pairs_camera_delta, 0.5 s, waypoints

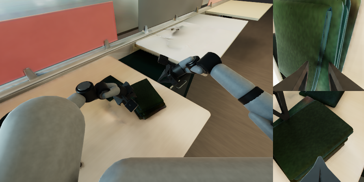R 121 -52 640, -67 40 62, 23 -69 69, 0. L -17 39 637, 55 33 77, -65 74 15, 29. Base. Camera 546, -2 -71 -70

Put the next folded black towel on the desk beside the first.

R: position x=-16 y=+18 z=+31 rotation rx=-0.2 ry=+0.1 rz=-0.3 | L: position x=+11 y=-10 z=+5 rotation rx=+0.3 ry=-0.1 rz=-0.2 grip=+1 | base forward=+0 left=+0 turn_left=+0.0
